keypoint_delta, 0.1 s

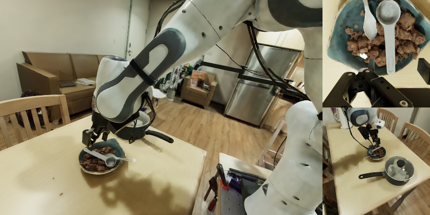R -174 402 457, -15 99 5, -39 -1 -92, 68. Camera 511, 8 40 91, 98 -20 0

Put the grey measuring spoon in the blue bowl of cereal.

R508471497514500518497502483
